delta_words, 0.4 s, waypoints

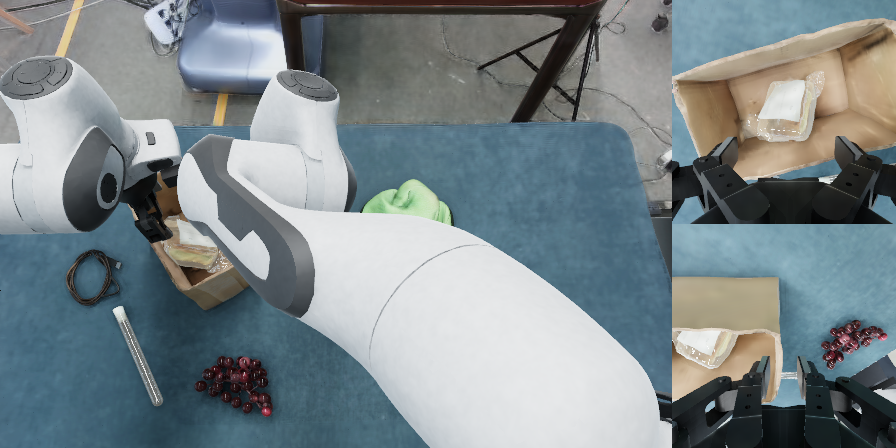R -151 675 237, -37 89 -26, 57 0 -82, 26. L -295 675 305, 1 100 0, 34 0 -94, 85. Camera 876, 0 92 39, 100 0 0

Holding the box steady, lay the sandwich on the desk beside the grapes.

R left 2 down 3 away 2 tipaway 0 open 1 L open 1
